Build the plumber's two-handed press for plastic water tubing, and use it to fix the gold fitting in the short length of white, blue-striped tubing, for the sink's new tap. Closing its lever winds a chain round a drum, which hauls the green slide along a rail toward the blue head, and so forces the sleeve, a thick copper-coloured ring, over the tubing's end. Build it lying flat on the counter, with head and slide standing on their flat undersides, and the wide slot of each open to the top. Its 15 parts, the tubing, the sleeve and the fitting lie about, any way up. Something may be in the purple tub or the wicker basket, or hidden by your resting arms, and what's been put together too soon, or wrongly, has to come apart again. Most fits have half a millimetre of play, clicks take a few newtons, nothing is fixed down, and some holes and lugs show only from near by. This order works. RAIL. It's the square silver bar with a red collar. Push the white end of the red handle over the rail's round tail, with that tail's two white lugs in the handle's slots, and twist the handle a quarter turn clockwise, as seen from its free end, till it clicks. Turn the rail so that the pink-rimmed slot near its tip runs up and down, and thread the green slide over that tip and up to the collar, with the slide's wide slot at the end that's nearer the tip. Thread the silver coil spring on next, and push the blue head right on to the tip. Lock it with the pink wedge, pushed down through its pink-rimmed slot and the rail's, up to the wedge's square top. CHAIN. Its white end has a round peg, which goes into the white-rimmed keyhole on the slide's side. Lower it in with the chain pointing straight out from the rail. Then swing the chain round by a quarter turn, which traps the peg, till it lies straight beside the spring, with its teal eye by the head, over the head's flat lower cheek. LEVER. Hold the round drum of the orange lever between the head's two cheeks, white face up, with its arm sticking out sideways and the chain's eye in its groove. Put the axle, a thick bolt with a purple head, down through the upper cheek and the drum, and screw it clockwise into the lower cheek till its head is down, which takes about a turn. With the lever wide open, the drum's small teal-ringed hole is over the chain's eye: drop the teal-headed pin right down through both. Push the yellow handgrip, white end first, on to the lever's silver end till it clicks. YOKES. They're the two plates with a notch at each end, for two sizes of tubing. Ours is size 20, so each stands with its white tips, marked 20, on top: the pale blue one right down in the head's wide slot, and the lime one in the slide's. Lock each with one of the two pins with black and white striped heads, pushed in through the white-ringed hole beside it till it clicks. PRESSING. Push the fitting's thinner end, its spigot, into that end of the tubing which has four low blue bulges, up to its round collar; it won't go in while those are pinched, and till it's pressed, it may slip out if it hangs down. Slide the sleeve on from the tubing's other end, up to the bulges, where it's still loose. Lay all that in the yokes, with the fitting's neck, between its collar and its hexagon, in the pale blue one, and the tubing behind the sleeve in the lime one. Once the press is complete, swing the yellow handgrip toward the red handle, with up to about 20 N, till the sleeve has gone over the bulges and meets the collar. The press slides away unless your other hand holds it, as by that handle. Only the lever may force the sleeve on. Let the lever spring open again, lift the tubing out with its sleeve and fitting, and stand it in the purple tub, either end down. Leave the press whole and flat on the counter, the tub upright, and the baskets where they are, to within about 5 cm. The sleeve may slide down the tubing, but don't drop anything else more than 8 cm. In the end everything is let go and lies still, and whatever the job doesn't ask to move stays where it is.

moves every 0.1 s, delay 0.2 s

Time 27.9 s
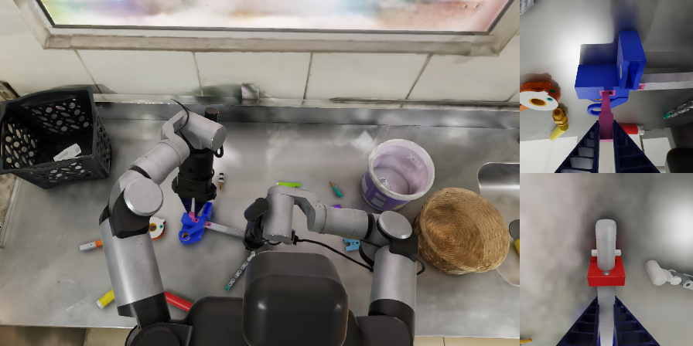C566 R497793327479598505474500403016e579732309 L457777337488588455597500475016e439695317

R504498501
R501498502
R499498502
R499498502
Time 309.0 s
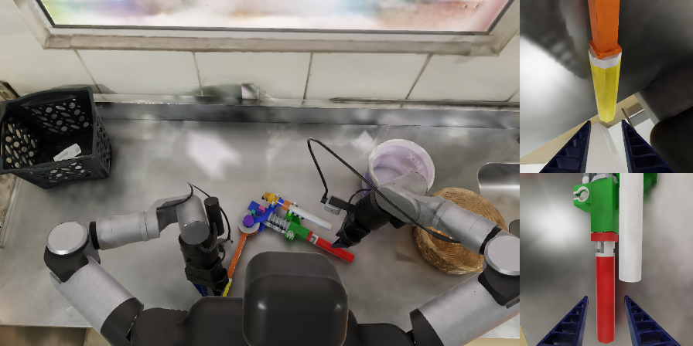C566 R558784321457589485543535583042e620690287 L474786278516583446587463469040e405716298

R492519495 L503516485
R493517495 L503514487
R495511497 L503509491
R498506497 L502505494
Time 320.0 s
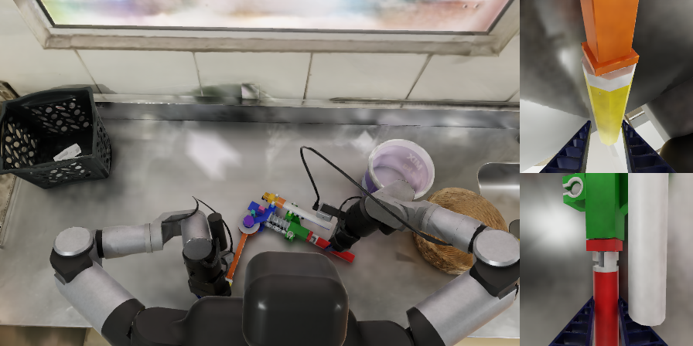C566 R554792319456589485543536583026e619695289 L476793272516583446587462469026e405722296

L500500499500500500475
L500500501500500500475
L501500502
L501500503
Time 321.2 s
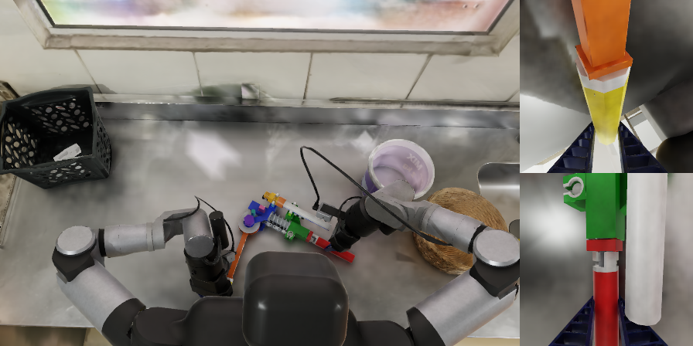C566 R554792319456589485543536583026e619695289 L476793273516582445587462469026e406723297

L500501502
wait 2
R500500500500500500518 L500500501501500500514
R500500500500500500518 L500500500500500500514
R500500500500500500515 L501500500500500500512
L499499497
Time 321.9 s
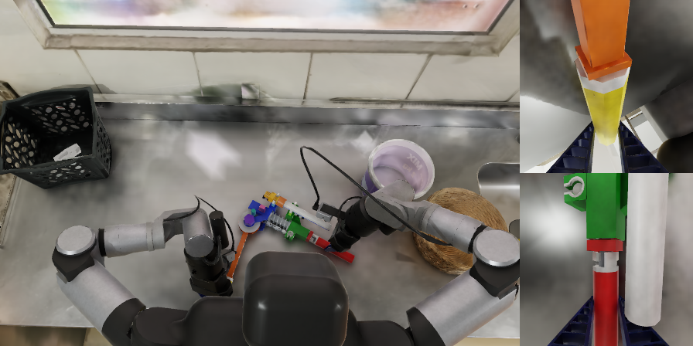C566 R554792319456589485543536583041e619695289 L477794274517583447587462469037e406723297

R500498501501501501500 L499497499
R501495502502501502500 L498495501
R502490505503502506500 L497490506
R501486507505503509500 L496486510
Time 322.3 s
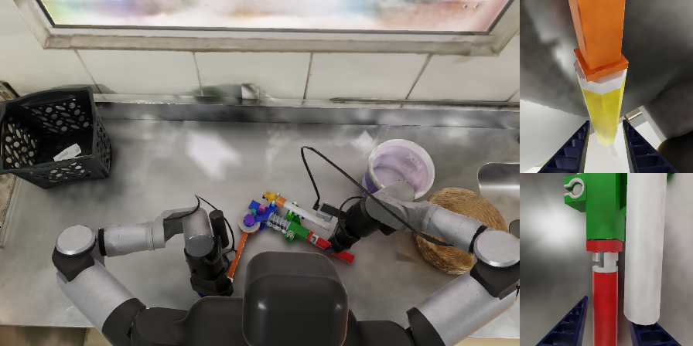C566 R554792319455588486543535583042e620694287 L477793274517582446587462469038e406722297

R505482510507505511500 L494481515
R506478511509505513500 L492477517
R508478514512506513500 L489474520
R507480514514507513500 L487473521
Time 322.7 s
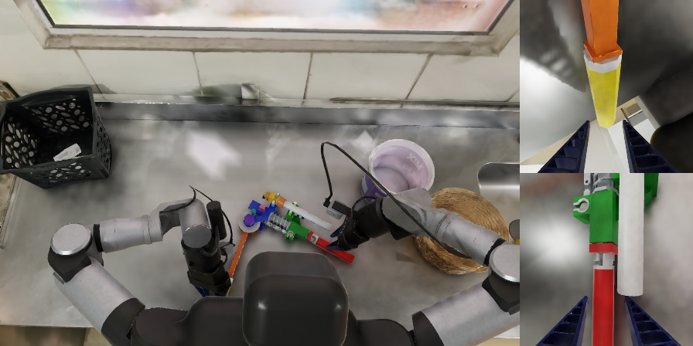C566 R556785323441581497542533584042e625692279 L475785279517582446587462469038e405717297

R500485515515507512500 L486472522
R494489515515507511500 L485472522
R484491514513506510500 L487477519
R480493513511505509500 L489481516
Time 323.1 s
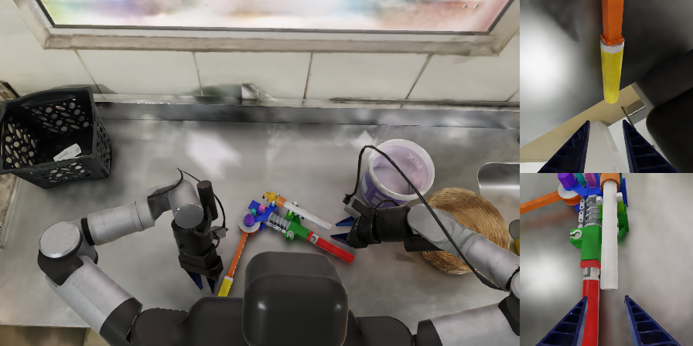C566 R556778330429567520545521587042e629691268 L469773287516582446587462469038e403711297

R476493511509503509500 L492486510
R476494510508502509500 L494491507e500486500
R480494509506502507500 L497496503e500486501
R484495507504502506500 L498499502
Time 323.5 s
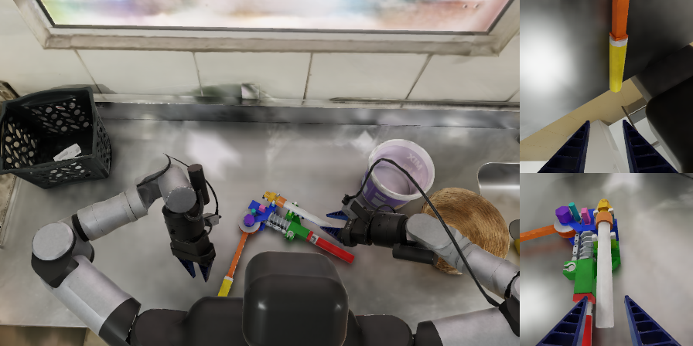C566 R547775335423554534548514587042e630693267 L466767292517582446587462468038e403707297

R489496505503501504500
R492497503502500503500
R496498502
R498499501
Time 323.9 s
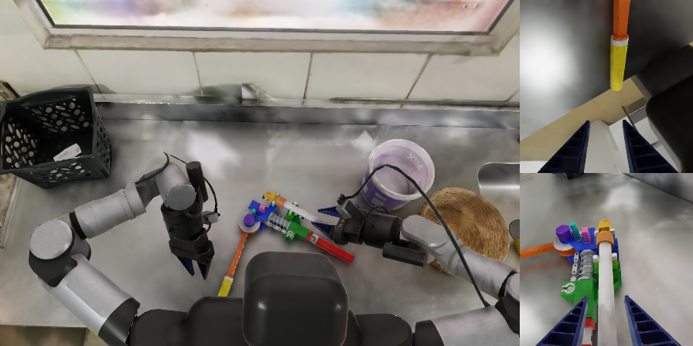C566 R543774337421548537548512587042e630697268 L466767292516583446587462469038e403704297

hold
R499498501
R499498501
R499498501
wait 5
R496502502500500500494
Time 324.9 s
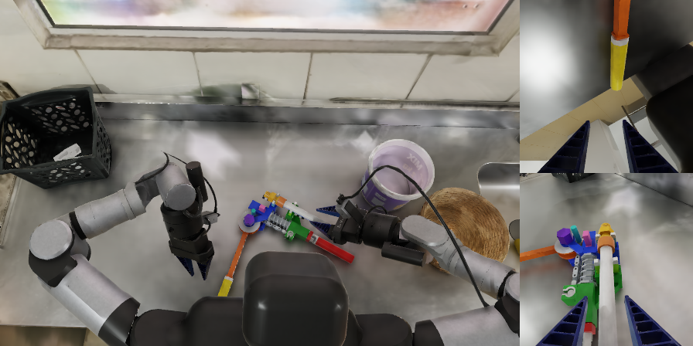C566 R542774337420547538548512587042e630698269 L466767292516583446587462469038e403704297

R493504503500500500494
R488510505
R484514508499500500500
R483513508
R485512507
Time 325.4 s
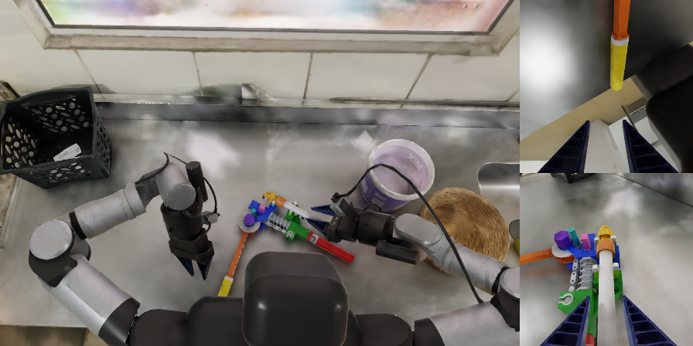C566 R538776340420547537548513587037e629700271 L466767292516583446587462469038e403704297

R491508504
R495505501
R500503501
R500503500
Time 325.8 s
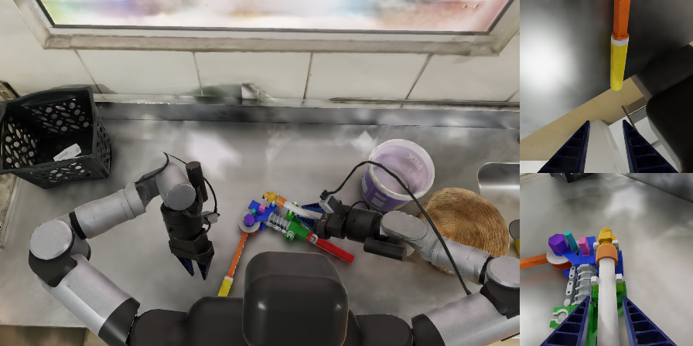C566 R533779342420547537548513587037e627705277 L466767292516583446587462469038e403704297

R501502500
R501502499
R501502499
R501502499
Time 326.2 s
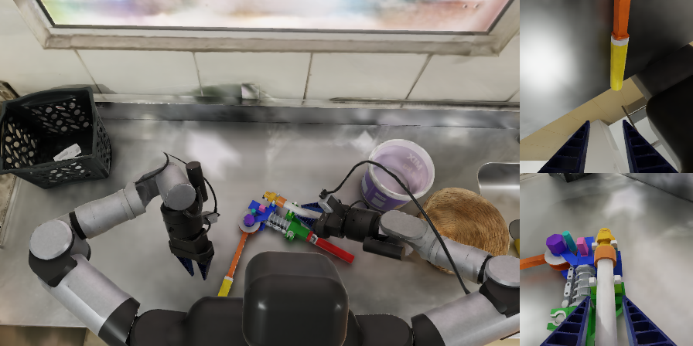C566 R533780342420547537548513587037e627705277 L466767292516583446587462469038e403704297

R501502499
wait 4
R500500500500500500464
R500500500500500500464
R500500500500500500478
R500500500500500500482
